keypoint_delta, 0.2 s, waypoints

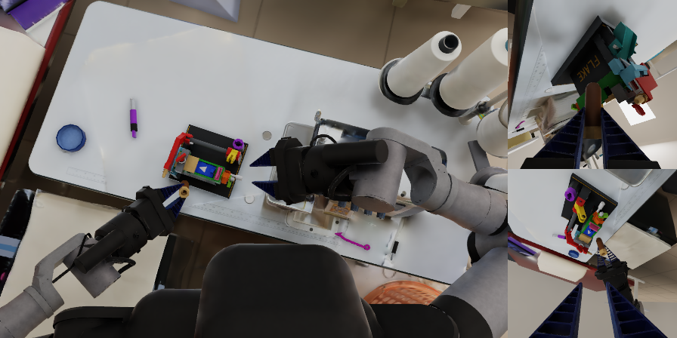R 5 870 151, -63 77 13, 13 26 -96, 33. L -173 1046 140, 52 60 61, -39 -46 79, 22. Camera 1159, 0 98 18, 100 0 0

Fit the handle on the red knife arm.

R495501503499501492506503504 L508492499515503483494485519
